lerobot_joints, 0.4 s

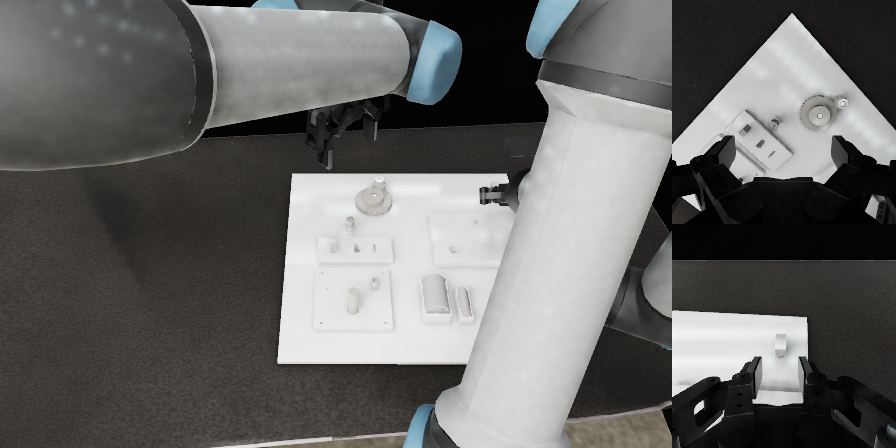R joints -210 -60 138 -211 -69 -21, 567 -317 58, 73 -1 -68, -1 -100 0, 33. L joints -220 -64 87 -113 -90 -81, 580 -62 155, 0 1 -100, 66 -75 0, 85. Camera -117 6 717, 69 -5 -72, -7 -100 0
{"right_j1.pos": -209.7, "right_j2.pos": -59.8, "right_j3.pos": 137.8, "right_j4.pos": -211.2, "right_j5.pos": -69.1, "right_j6.pos": -20.6, "right_grip.pos": 39, "left_j1.pos": -220.0, "left_j2.pos": -64.3, "left_j3.pos": 87.4, "left_j4.pos": -113.1, "left_j5.pos": -89.7, "left_j6.pos": -81.1, "left_grip.pos": 100}

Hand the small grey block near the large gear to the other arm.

{"right_j1.pos": -208.3, "right_j2.pos": -56.9, "right_j3.pos": 135.2, "right_j4.pos": -212.1, "right_j5.pos": -70.4, "right_j6.pos": -19.2, "right_grip.pos": 39, "left_j1.pos": -220.0, "left_j2.pos": -64.3, "left_j3.pos": 87.4, "left_j4.pos": -113.1, "left_j5.pos": -89.7, "left_j6.pos": -81.1, "left_grip.pos": 100}
